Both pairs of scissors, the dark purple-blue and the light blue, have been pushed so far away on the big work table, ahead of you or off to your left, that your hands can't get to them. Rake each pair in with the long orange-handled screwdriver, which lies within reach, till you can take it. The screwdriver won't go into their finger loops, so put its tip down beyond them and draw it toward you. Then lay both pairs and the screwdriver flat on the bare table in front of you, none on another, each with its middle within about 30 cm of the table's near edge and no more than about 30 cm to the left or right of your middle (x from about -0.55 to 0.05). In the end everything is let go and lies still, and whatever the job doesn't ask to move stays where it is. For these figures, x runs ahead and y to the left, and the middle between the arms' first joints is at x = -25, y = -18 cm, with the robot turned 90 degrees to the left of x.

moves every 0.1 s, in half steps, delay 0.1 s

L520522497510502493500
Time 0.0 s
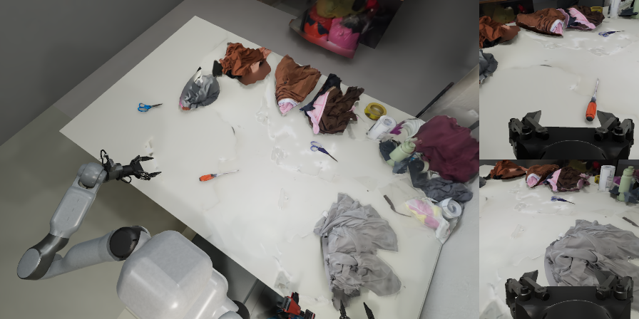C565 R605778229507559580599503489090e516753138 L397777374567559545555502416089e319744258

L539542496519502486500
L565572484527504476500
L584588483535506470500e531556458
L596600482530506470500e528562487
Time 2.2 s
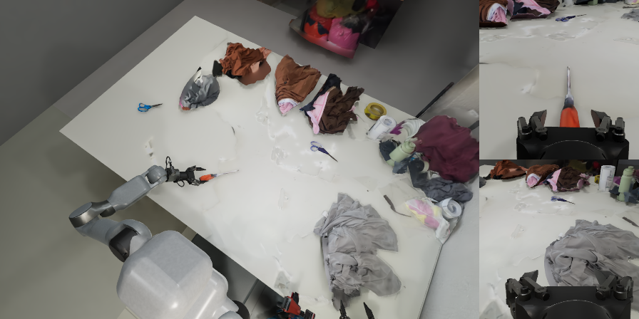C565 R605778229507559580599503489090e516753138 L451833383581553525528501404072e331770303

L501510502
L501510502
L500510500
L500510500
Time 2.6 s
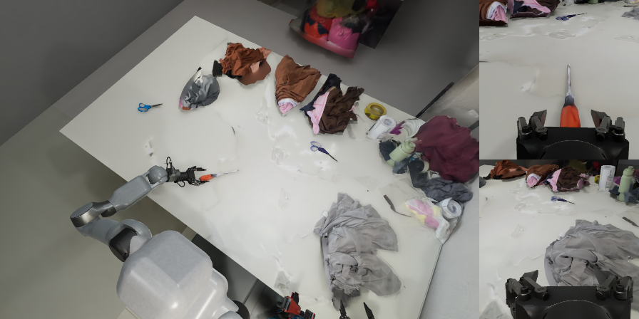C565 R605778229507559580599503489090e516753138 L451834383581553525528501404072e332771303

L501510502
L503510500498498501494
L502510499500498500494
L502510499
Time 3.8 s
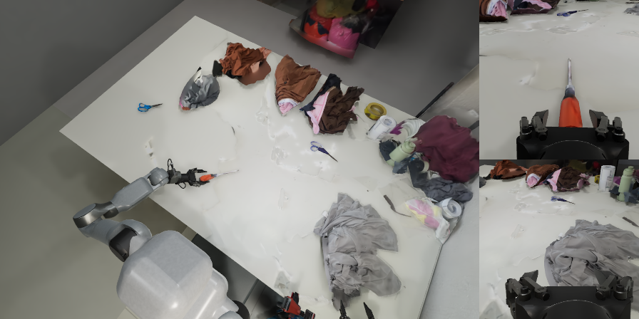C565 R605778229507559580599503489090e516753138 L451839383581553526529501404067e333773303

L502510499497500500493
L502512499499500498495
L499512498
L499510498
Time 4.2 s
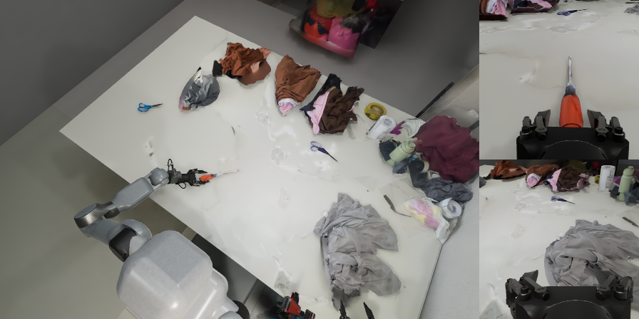C565 R605778229507559580599503489090e516753138 L451841383581553525529501404061e334774303

L502510499500500500495
L502512499500500500495
L500512497
L500510500
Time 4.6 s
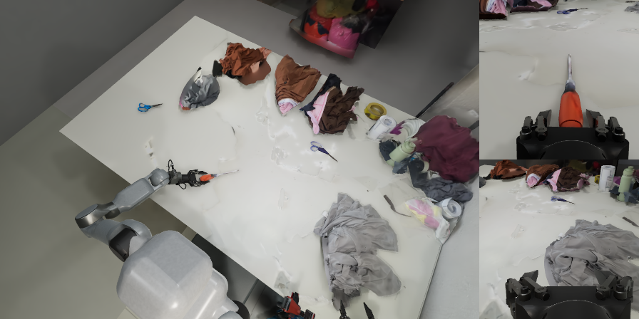C565 R605778229507559580599503489090e516753138 L451842383581552525529501404057e335775302

L499512498
L500500500
L500500500500500500500
hold
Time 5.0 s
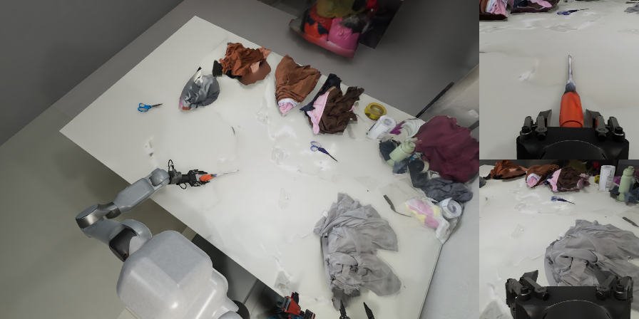C565 R605778229507559580599503489090e516753138 L452842383582552525529501404056e335775302

hold
L499494498500500500485
L499486498500500500485
L500486500500500500460
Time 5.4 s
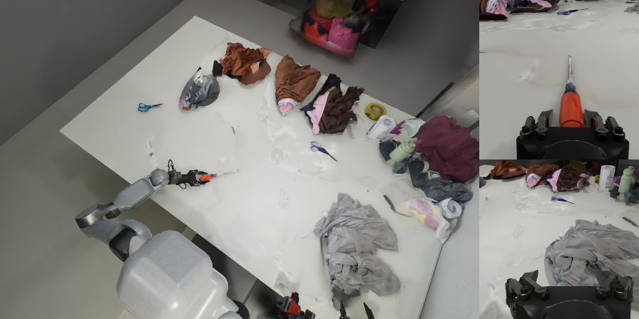C565 R605778229507559580599503489090e516753138 L451842383582552525529501404044e335775302

L501492502500500500460
L501498502500500500466
L501498502500500500466
L501498502500500500466
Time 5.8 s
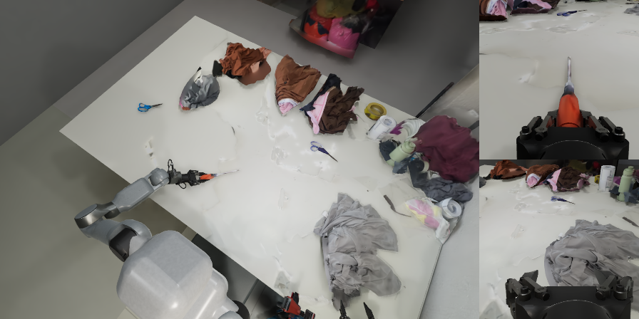C565 R605778229507559580599503489090e516753138 L451841383581552525529501404034e334773302

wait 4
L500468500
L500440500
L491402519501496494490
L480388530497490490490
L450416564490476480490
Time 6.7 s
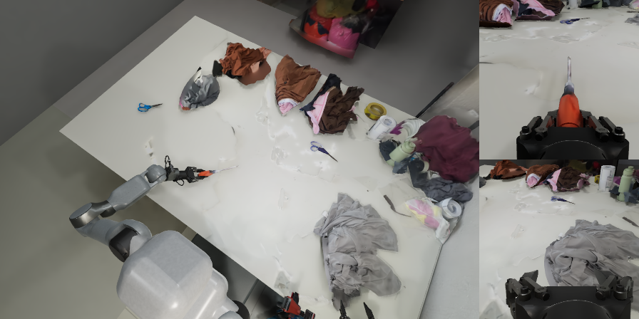C565 R605778229507559580599503489090e516753138 L449825386582550527533497406034e331771301

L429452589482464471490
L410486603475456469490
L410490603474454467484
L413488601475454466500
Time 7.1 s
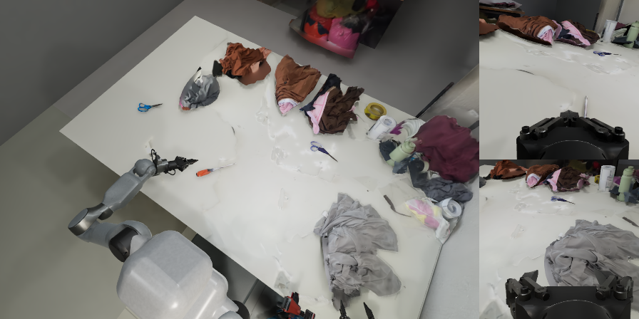C565 R605778229507559580599503489090e516753138 L436817402583538541552477418000e332774297

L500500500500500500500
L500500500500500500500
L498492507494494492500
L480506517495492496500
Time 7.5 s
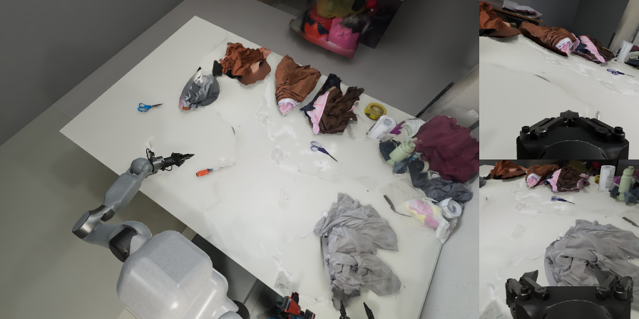C565 R605778229507559580599503489090e516753138 L431816410581534548558466426000e334777295

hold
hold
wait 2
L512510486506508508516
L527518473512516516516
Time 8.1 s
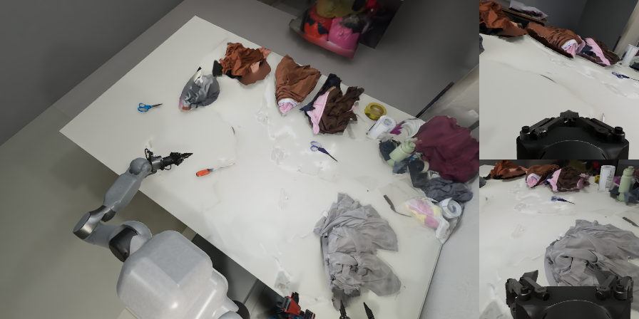C565 R605778229507559580599503489090e516753138 L430816410581534548558467426001e334777295

L549530452517528527540
L560536439519536533532
L563540434520538535540
L562546432520538535532
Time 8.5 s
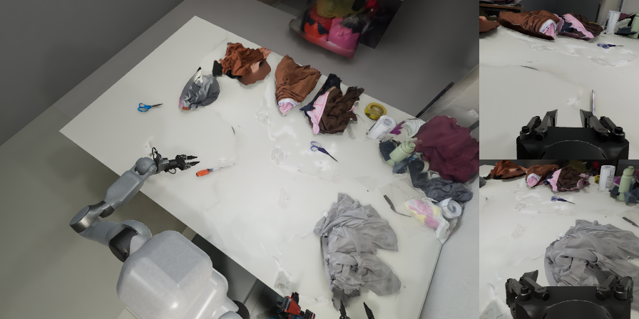C565 R605778229507559580599503489090e516753138 L440823400581547535544492411048e332772301

L534554445513524521524
L506556461505510506511
L493544478
L495520489
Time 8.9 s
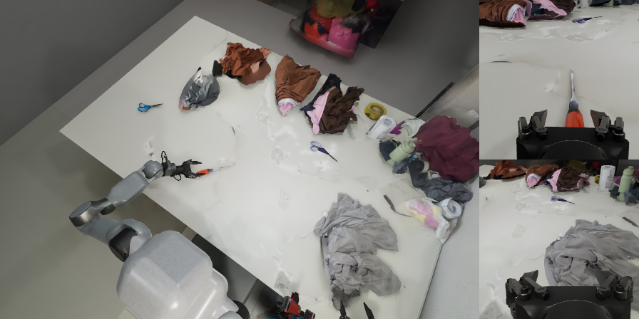C565 R605778229507559580599503489090e516753138 L444833392580553529534501406071e332770304

hold
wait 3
L503504500
L506506501
L509508499
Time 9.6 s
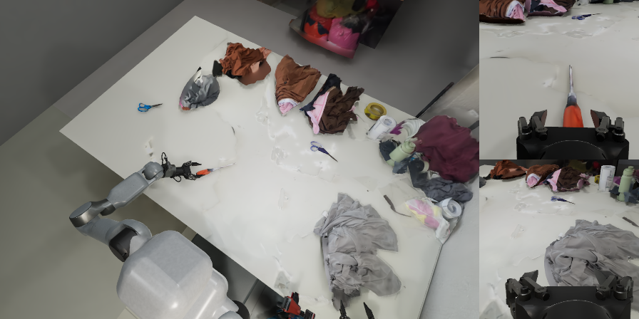C565 R605778229507559580599503489090e516753138 L445833392580553530534501406071e332770304

L506510498
L506510498
L504510499
L504510499
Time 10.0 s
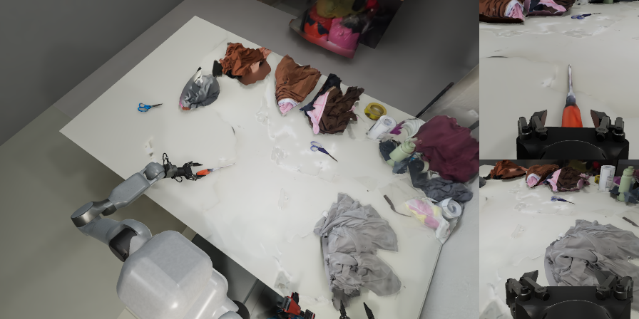C565 R605778229507559580599503489090e516753138 L446835392580553530534501406071e333771304

L504510499
L504512499
L504510499
L503512498500498500496
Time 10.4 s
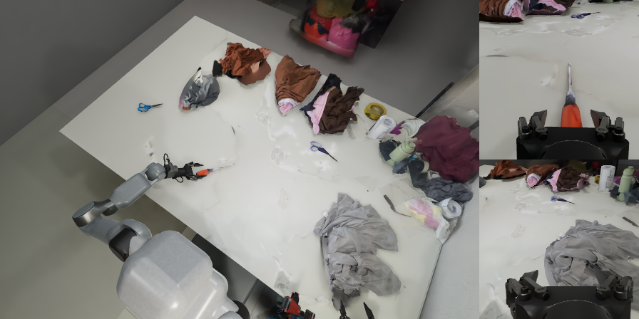C565 R605778229507559580599503489090e516753138 L447836392580553530534501406071e333772304

L502512499
L502512496
L500512497
L502510499
